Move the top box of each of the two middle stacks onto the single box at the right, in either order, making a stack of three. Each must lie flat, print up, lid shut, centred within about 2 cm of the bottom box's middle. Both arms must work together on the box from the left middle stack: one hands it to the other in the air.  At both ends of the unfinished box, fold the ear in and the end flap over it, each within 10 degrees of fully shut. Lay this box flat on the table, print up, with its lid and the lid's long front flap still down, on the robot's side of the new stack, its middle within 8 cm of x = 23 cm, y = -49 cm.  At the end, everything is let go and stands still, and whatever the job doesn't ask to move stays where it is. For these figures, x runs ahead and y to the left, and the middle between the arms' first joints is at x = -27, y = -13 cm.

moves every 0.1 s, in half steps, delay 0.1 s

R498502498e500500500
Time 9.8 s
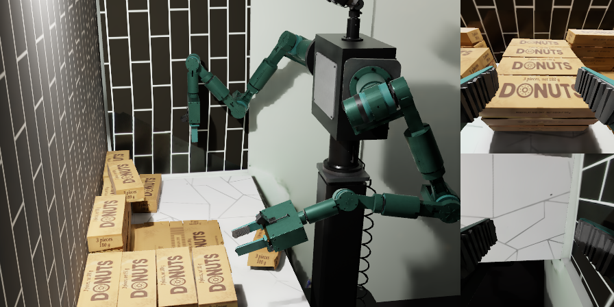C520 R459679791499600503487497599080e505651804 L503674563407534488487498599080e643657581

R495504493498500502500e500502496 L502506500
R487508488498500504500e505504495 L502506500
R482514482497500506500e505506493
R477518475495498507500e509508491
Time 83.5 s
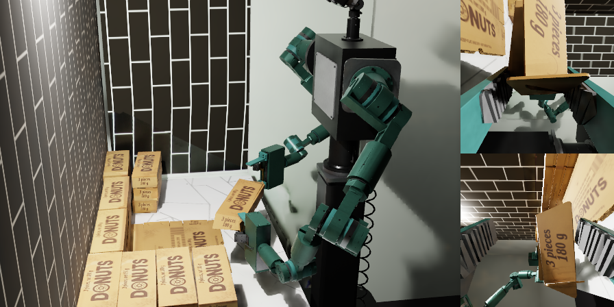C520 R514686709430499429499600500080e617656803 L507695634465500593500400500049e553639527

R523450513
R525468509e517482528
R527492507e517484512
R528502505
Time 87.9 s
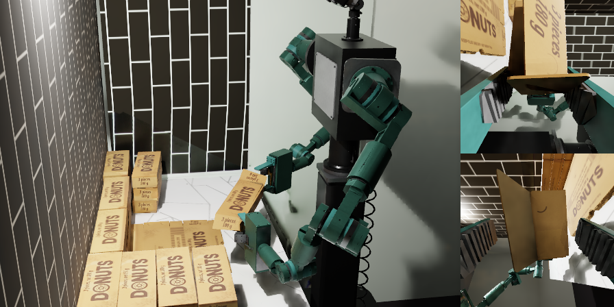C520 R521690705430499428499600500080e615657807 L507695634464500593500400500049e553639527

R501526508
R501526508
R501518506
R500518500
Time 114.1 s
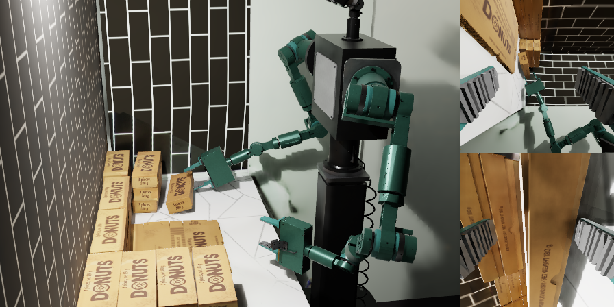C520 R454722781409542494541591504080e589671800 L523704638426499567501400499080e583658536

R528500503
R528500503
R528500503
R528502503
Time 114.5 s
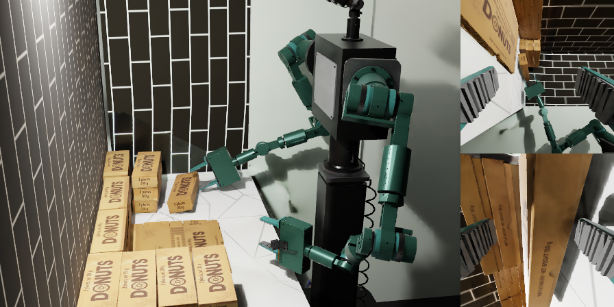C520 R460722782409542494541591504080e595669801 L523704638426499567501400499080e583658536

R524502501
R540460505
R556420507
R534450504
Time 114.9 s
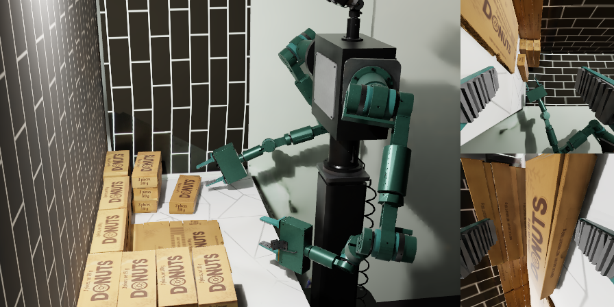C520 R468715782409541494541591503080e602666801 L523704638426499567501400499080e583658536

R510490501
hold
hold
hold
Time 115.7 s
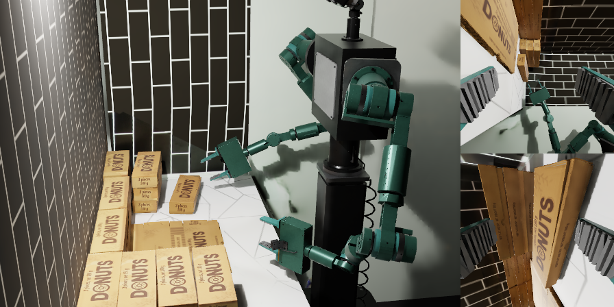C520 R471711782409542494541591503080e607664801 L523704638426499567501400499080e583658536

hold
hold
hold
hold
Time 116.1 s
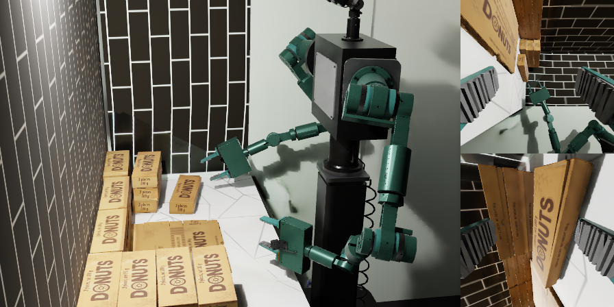C520 R471711782409542494541591503080e607664801 L523704638426499567501400499080e583658536

hold
hold
hold
hold
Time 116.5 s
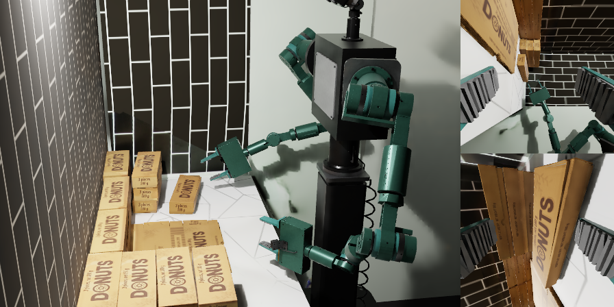C520 R471711782409542494541591503080e607664801 L523704638426499567501400499080e583658536

done
